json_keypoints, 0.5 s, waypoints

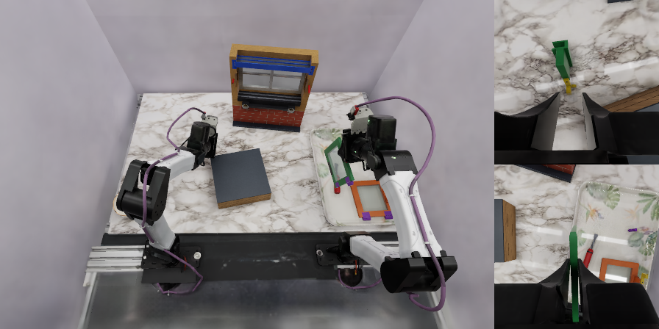R 286 -280 237, 73 15 -67, 20 -98 0, 10. L 421 194 59, 75 -10 -66, -19 -98 -7, 34. Camera -167 47 949, 50 -1 -87, -2 -100 0
{"right": {"points": [199.0, -297.3, 316.9, 283.4, -265.1, 236.6, 289.3, -294.3, 236.6]}, "left": {"points": [331.8, 205.6, 138.3, 416.1, 167.5, 57.4, 426.4, 220.1, 61.1]}}

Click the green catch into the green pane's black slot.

{"right": {"points": [199.0, -297.3, 317.0, 284.4, -269.9, 236.6, 288.3, -289.5, 236.6]}, "left": {"points": [348.4, 213.4, 134.8, 435.6, 174.7, 57.1, 442.0, 228.7, 56.5]}}
